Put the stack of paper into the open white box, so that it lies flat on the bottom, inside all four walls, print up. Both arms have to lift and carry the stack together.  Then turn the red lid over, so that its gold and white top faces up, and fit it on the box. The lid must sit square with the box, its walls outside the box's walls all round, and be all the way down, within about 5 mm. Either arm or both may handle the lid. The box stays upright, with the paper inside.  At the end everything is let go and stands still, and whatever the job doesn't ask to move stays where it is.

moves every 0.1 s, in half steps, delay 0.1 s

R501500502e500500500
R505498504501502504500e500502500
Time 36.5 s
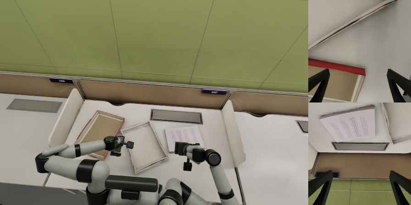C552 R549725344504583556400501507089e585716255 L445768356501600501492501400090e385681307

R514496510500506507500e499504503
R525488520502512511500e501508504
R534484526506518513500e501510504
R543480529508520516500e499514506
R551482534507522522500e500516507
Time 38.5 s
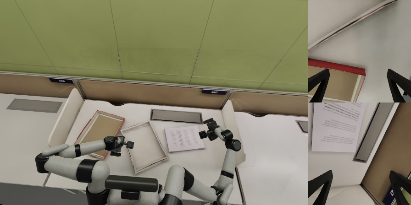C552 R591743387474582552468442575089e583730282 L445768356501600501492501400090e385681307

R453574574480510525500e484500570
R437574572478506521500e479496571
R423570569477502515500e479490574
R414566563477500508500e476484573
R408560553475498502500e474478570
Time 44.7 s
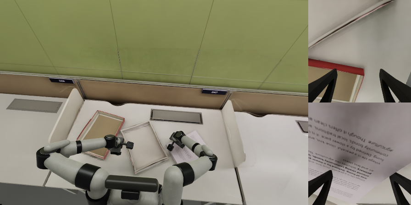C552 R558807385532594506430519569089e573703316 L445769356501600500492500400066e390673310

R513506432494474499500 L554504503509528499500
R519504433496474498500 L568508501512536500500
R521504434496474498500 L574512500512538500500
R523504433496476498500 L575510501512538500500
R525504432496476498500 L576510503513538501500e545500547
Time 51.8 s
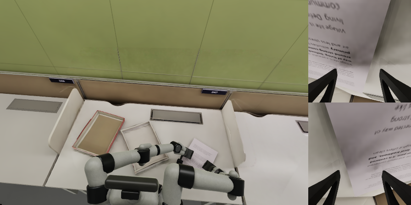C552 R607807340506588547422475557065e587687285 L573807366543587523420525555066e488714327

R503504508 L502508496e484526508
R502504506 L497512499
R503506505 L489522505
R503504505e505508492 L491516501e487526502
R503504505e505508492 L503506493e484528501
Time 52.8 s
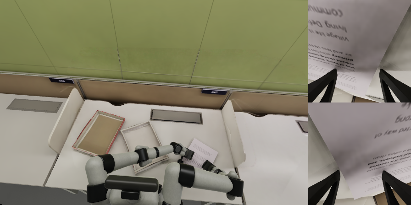C552 R607810342506587549422473557065e588690286 L575809365545587521422527556066e485720328

R502502496 L491508504
R502502496 L491508504
R501502497 L492508505
R501502497 L493506504
R501502497 L494506502
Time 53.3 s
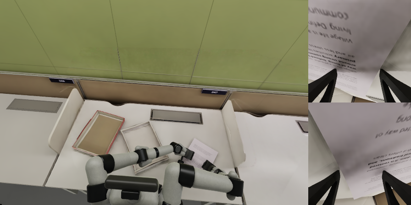C552 R607810342506587549422473556065e588690286 L575809365545587521421527555066e484721328

R502502496 L494506502
R502502496 L494506502
R492496503 L502498496
R484492508 L511492491
R478492514 L516488487
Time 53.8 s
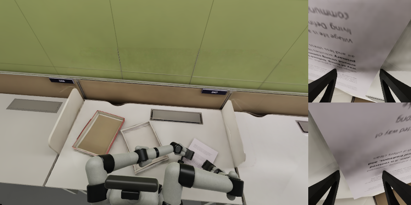C552 R607810342507587548422474557066e588690285 L575809365544587522421526555066e484721328

R474494522504496502500 L522486486499502496500
R467496526506496506500 L523482485497504492500
R461496532506496506500 L526478485497504492500
R450496540507494507500 L525478486496504491500
R447494544507494507500 L522474490496504491500e489508502
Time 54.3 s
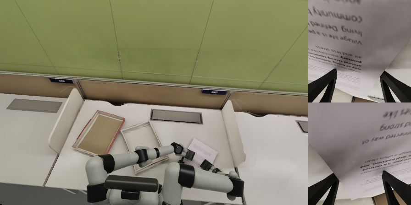C552 R604809343507588548422475557066e588689285 L576808364543587522421525555066e484721328

R440494546507494510500 L522472490496504491500e488510503
R429494553508492512500 L522472490496504491500
R431482555510492512500 L533454485497504488500
R431468555510492512500 L542438480496506486500
R435446554512492511500 L547416477495508484500
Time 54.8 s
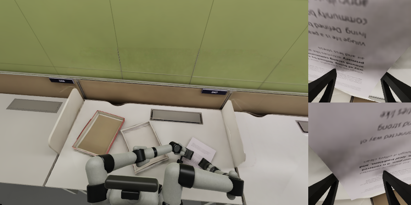C552 R600809345507588547421476557067e588688285 L573808366542588523420524555068e480724329

R449424557514492510500 L555394474495508482500
R455416560515490509500 L555384471497506481500
R453418559513488508500 L546392465495504482500
R444424553511486510500 L539402461494504483500
R444424553513484508500 L536404460494504483500
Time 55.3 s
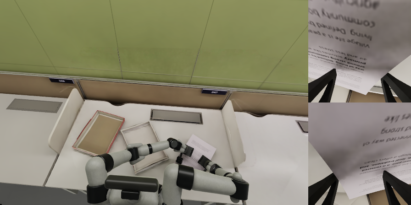C552 R598798346506588547421476556068e587680281 L570796367541588525419524553068e471726333

R447432554513484508500 L540410462494504483500
R448442553513486508500 L543418463494504483500
R449458550514488510500 L547434462494506483500
R454468547514490510500 L550442463494508483500
R452476543512490511500 L553446463494510483500
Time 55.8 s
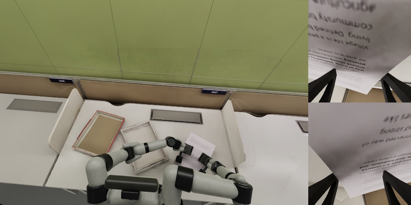C552 R596791347505588547419476553068e586675278 L568789367540588526417523550068e465727334

R452476543512490511500 L553446463494510483500
R452476543512490511500 L553446463495510482500
R453476545511490510500 L554446462495508482500
R452476543511490510500 L555446464494508483500
R453476545511490510500 L554448462494510483500
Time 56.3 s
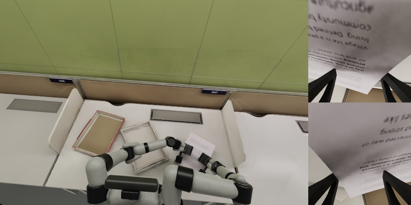C552 R596790347504588547419476553068e586675278 L568789367540588526417523551068e464727334

R453476545511490510500 L554448462494510483500
R455476544511490510500 L555446464495508482500
R455476544511490510500 L555446464495508482500
R439474549511486510500 L539444465494506483500
R426472555514482510500 L523444469494502483500
R403470563512476511500 L497446473494494483500
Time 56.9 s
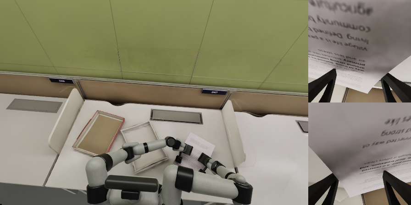C552 R595790348504588547418476551068e586675278 L566789367540588526417523550068e463728334

R386470567512472511500 L480450477494490483500
R405470559511476510500 L500454474494496483500
R403472556510476512500 L500456474494496483500
R396472556509474511500 L493448474495492482500
R405472552509478511500 L504450473496496483500
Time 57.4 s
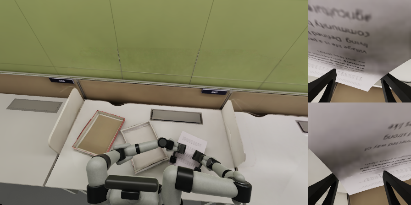C552 R584789353498588548412476541068e586675280 L553787369537587531411523540068e449732334

R397472555510476512500 L497460478495494484500e467498500
R392472554508474512500 L491454475494492483500e456498498
R401472550509478511500 L501454473496498483500
R396468553510476512500 L496462479497496485500
R389470553510472512500 L490456478496492483500
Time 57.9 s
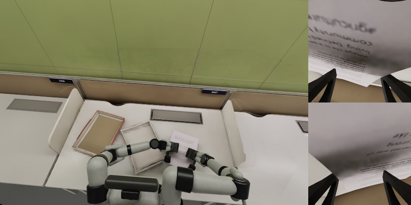C552 R572789357492588546408475530068e586676283 L541786370533587536407524528068e437733332

R403470549509476511500 L504458476497496485500
R394470550508476512500 L499464479497496485500
R387470550508474512500 L492458481498492482500
R397468548509478513500 L502458482498496482500
R391468545509476513500 L498464487497496485500e473492496
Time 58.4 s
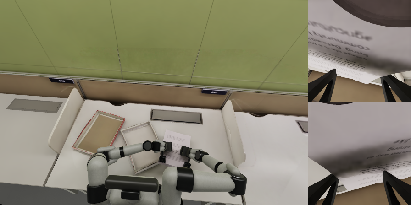C552 R561789362486588545405476519068e586679287 L528786371528587540404523517068e426734329

R385470544508474512500 L494458487498492482500e467490493
R396470539509476513500 L506458484499496484500
R391470538507476515500 L502466484500496486500
R384472537504474514500 L495462484499494484500
R366472547506470513500 L479464490501490483500
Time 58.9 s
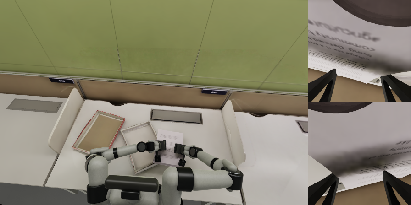C552 R550789367481588543403476508068e585682292 L516785373523587543403523505068e417732327

R362470549507468515500 L477468494501488483500
R365470545507468515500 L481464496501488483500
R364470541505468516500 L484462498504488483500
R364474536505470516500 L485462503504488483500
R361476533503470515500 L484462505505488482500e472478490
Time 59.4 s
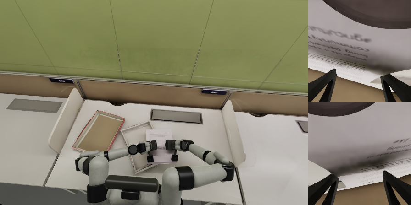C552 R532789375474588539403476490068e582687302 L498787373515588545403523489068e405729320

R361476528503470515500 L484464508505488482500e473476491
R362478526503468515500 L486462511505490482500
R365480523502470513500 L493466507505490482500
R370480520500472514500 L499466506505492482500
R389478510501478516500 L515464509507496481500
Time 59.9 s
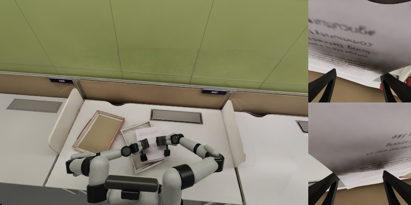C552 R515790383468588535406476474068e575693313 L481788375507588547406522473068e397723316

R400478503501478516500 L523460514509498480500
R406478502498480516500 L528458513509498480500e497482507
R403478501498480516500 L527458516510498482500e497480509
R405478497498482516500 L528458518511502483500
R414478492498484516500 L536462512508504483500
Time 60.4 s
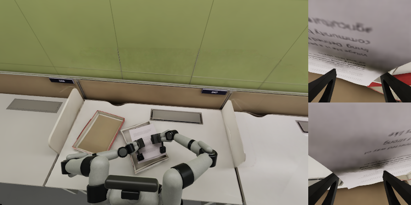C552 R506790387465588533409477466068e570697319 L473789376503588548409522464068e393719314

R418478491498484516500 L539460513508504483500
R422478491498484516500 L545458514510504482500
R426480489496486517500 L546456516510504482500
R427480487496488517500 L547456517510504482500e506490513
R427480487496486517500 L547456517510504482500e507490515
